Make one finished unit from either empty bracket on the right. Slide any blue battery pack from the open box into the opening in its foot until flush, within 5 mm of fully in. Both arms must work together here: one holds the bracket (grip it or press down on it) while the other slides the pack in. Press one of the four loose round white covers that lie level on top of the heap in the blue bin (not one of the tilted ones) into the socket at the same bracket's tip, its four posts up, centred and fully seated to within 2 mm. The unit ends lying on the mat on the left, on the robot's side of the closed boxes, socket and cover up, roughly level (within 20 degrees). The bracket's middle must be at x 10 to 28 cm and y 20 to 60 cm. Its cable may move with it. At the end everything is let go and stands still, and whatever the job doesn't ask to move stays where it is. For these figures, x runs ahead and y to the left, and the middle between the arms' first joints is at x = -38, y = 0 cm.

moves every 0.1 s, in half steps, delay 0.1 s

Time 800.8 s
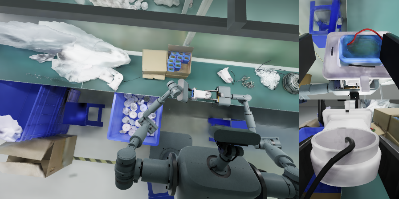C580 R612741302402513512512501599057e699731206 L585741301564577494511499599069e488729250

L490498501
L481490506
L477484511
L453464530
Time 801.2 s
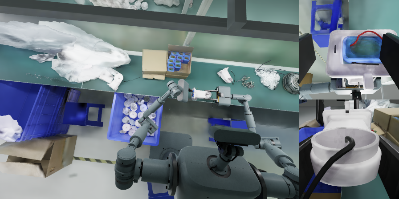C580 R612741302402513512512501599057e699731206 L584740301564576492512500599069e488729251

L433446544
L459464531
L491490511
hold
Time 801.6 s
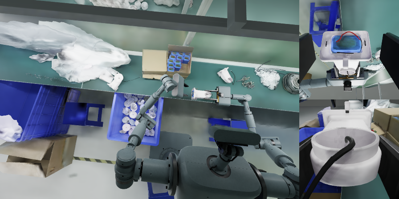C580 R612741302402513512512501599057e699731206 L574732308564577494511499599069e484726256

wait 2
L502500498
L502504498
L502504498
L502504498
L504504498
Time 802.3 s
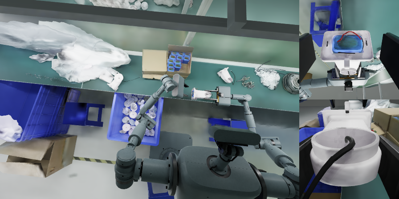C580 R612741302402513512512501599057e699731206 L574733307564576493511499599069e484726256

L504504498
L502502498
L502502498
L504504498
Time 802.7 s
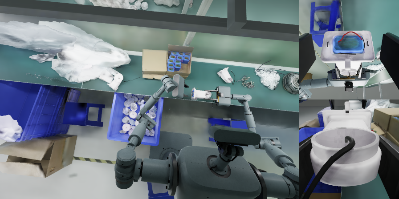C580 R612741302402513512512501599057e699731206 L575733307564576493511499599069e484726256

L504504498
L502504498
L502502498
L502502498
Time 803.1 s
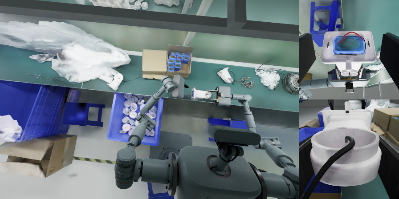C580 R612741302402513512512501599057e699731206 L575734306564576493511499599069e484726255

L502504498
L504504498
L504504498
L502504498
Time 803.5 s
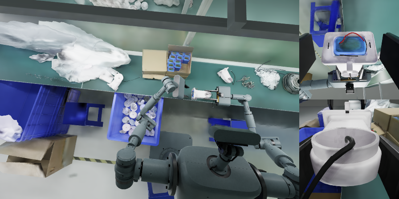C580 R612741302402513512512501599057e699731206 L576735306564576493511499599069e484727255

L502504498
L502504498
L504502498
L504502498
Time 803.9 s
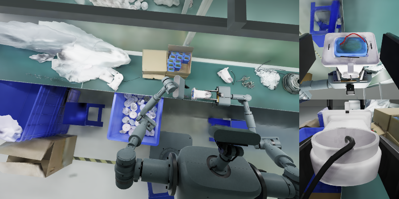C580 R612741302402513512512501599057e699731206 L576736306564576493511499599069e484727254

L502504498
L502504498
L502502498
L502504498
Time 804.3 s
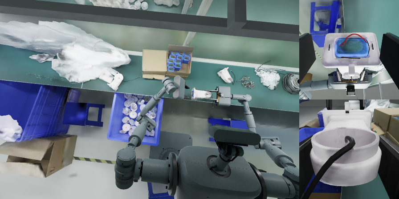C580 R612741302402513512512501599057e699731206 L577736305564576493511499599069e484727254

L504504498
L504504498
L502504498
L502504498
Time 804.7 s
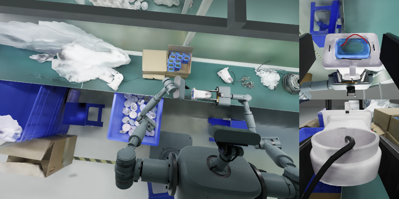C580 R612741302402513512512501599057e699731206 L577737305564576493511499599069e484728253

L504502498
L504504498
L502504498
L502504498
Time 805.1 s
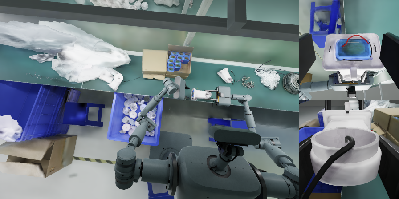C580 R612741302402513512512501599057e699731206 L578738304564576493511499599069e485728253

L504504498
L504502498
L502502498
L502502498
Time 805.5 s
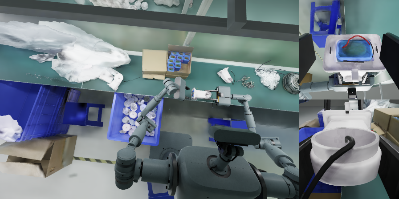C580 R612741302402513512512501599057e699731206 L578738304564576493511499599069e485728252

L502504498
L502504498
L502504498
L504504498
